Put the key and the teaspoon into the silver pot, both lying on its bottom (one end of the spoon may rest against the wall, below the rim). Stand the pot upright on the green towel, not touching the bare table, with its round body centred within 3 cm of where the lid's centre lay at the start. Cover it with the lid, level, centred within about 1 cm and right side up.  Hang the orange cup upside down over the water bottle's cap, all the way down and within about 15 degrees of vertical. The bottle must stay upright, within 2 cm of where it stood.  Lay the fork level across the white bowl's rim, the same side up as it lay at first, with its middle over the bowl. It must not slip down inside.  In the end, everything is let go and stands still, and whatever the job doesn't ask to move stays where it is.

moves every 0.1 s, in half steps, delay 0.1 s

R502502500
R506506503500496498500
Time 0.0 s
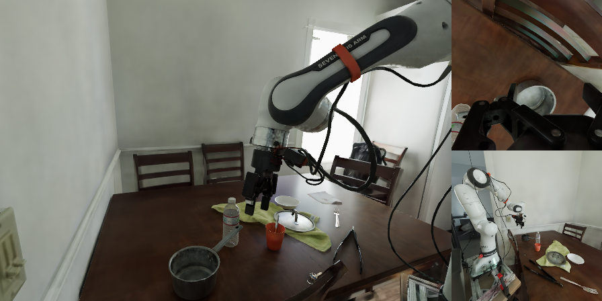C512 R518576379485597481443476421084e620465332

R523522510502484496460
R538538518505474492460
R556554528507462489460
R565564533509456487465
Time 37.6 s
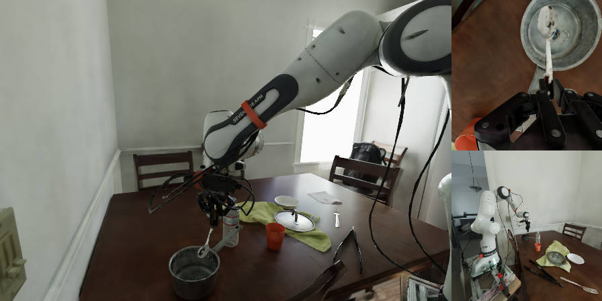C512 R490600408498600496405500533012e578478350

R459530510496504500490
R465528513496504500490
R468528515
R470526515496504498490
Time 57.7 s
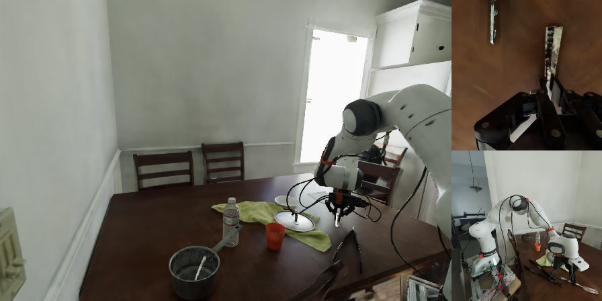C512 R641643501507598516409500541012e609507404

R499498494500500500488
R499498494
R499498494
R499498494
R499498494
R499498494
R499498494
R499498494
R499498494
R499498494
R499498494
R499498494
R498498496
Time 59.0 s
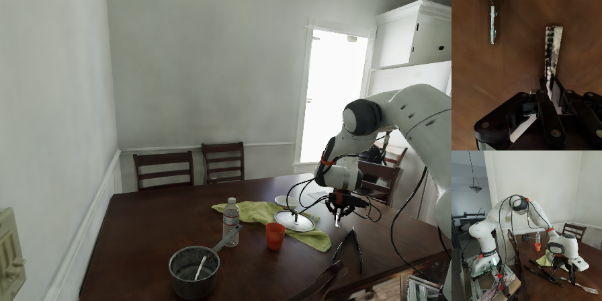C512 R641643501507598517409500541012e609507404

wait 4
R498490502
R498484502
R491448505498502500490
R487414509498504500490
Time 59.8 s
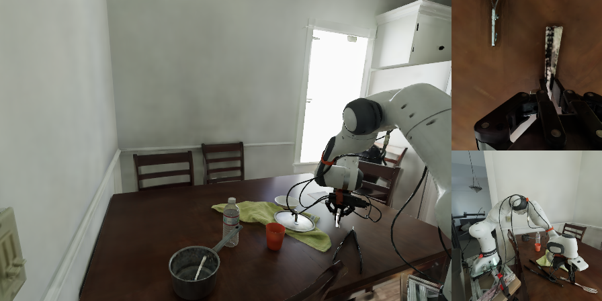C512 R641642500507598517409500541012e608506403

R466408519498510500490
R445414527498516500490
R454444517498514500490
R451460525496516498490
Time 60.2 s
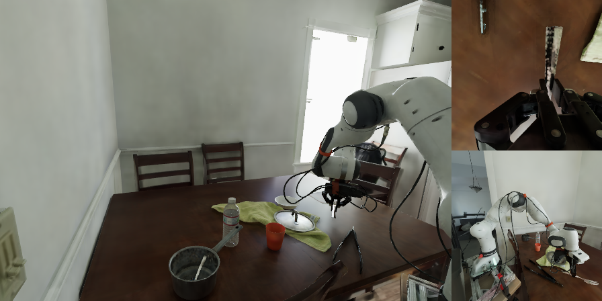C512 R635631503506598517410498543012e605501400

R451466531496520496490
R447464543496522496490
R436462554496522496490
R432466559496524496490
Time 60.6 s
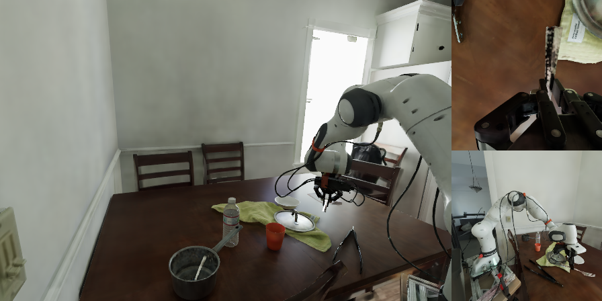C512 R625625506506598516413497549012e600500398

R433474564497524494490
R435488568499524492490
R434498572499524490490
R434506574499524490490
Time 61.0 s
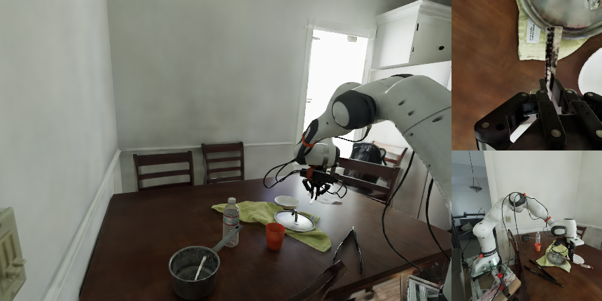C512 R612620512505599515418496557012e595501397

R432512574499524490490
R432516576499524490490
R434518576499524488490
R458516562499518488490
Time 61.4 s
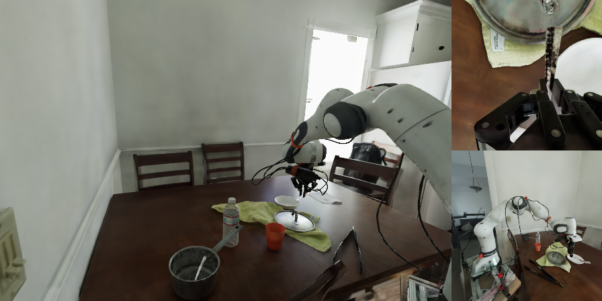C512 R599620518506599514424496565012e591508400

R462518558499516488490
R469518553499516488490
R469516551499516488490
R471516549499514490490
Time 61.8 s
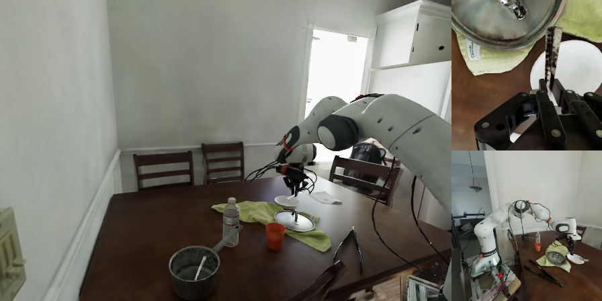C512 R592621524508599513429496570012e588515402

R475516544501512490490
R482514540501510490490
R493512533501508490490
R497512530499508490490
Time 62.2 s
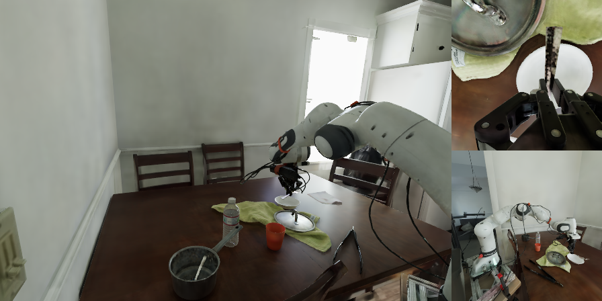C512 R586622527509599513431497572012e587521404

R497510528499508490490
R495510528499510490490
R493512527501510492490
R495512528501508492490
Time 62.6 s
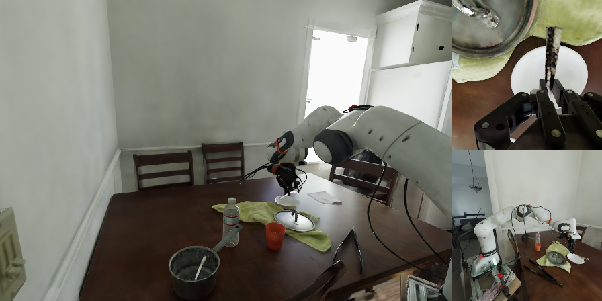C512 R584623529509599512432497574012e587524405

R500512524501508492490
R504510521501506492490
R506508517501506492490
R509508515501506492490
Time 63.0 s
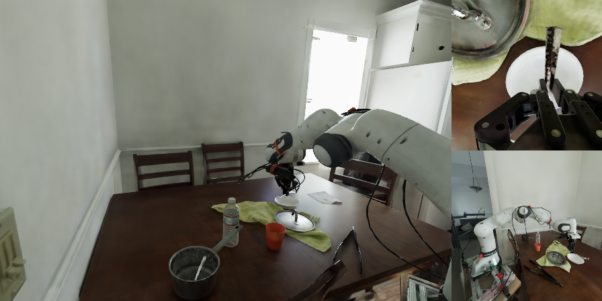C512 R583624530510599512433497574012e588527406

R509506515499506492490
R509506515499506492490
R504502519503504492490
R496496522505500494490
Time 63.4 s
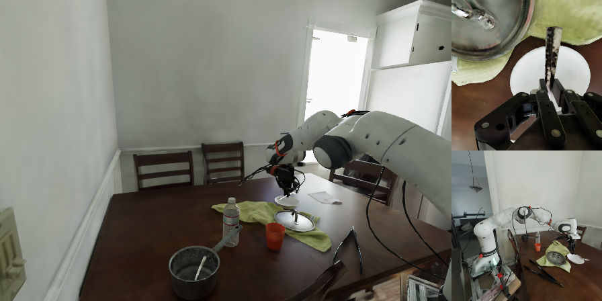C512 R585626529512599510435500576012e588528407

R486486519
R484480515
R489482509
R496488502
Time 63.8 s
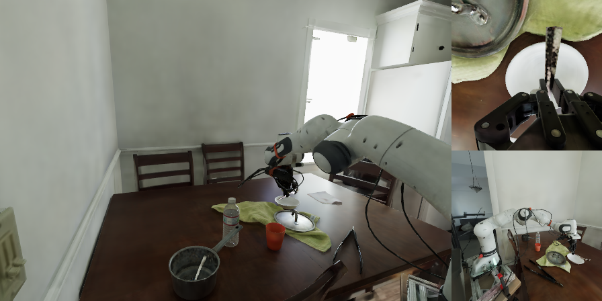C512 R584625532514598512435500576012e588531408

R500496498
R503500494
R503502494
R503502494
R503502494
R501502494
R501502494
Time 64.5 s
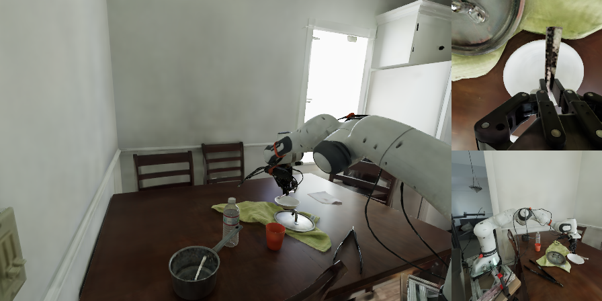C512 R584624532514598512435500576012e589531408

R500500496
hold
R496496498
R496496498
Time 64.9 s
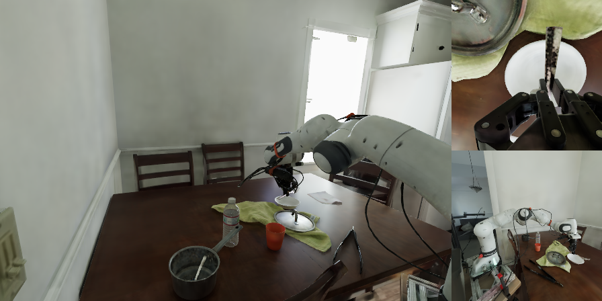C512 R584625532514598512435500576012e589531408

R496496498
R496496498
R496510500
R494524499
R494532499
R496536504
R497536508
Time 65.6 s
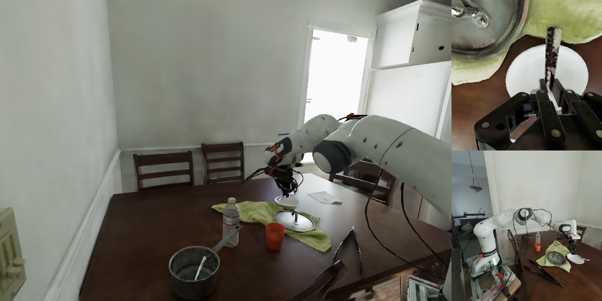C512 R584626531514598511435501576012e588531407

R499532512
R499530512
R501530514
R499532514
